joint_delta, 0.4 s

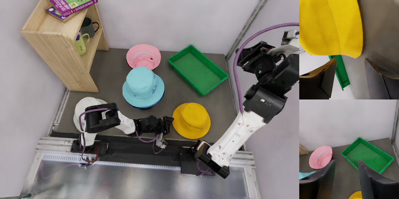R joints -35 66 107 -44 -39 16, 281 -361 529, 100 7 -5, 5 -95 -31, 40. L joints -72 115 43 45 4 93, 176 -148 44, 21 -87 -45, -10 44 -89, 51. Camera -164 -47 958, 47 3 -88, 7 -100 0

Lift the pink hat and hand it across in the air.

R630516491449622535501 L506389447470506481501
